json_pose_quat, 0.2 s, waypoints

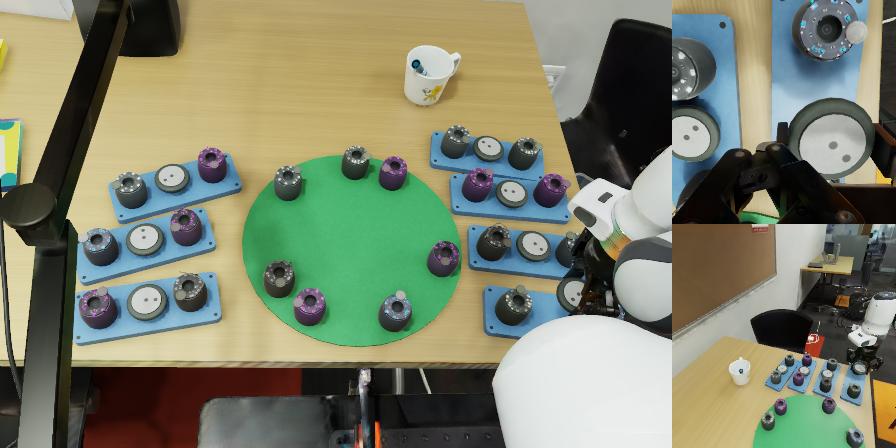R 352 -251 92, 0 0 -100, -99 14 0, 60. Camera -12 202 877, 53 -10 -84, -5 -100 9
{"arm": {"position": [0.352, -0.251, 0.092], "rotation": [0.001, 0.654, -0.756, -0.001], "gripper": 0.060}}

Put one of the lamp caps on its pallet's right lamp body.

{"arm": {"position": [0.348, -0.286, 0.092], "rotation": [0.001, 0.654, -0.757, 0.001], "gripper": 0.021}}
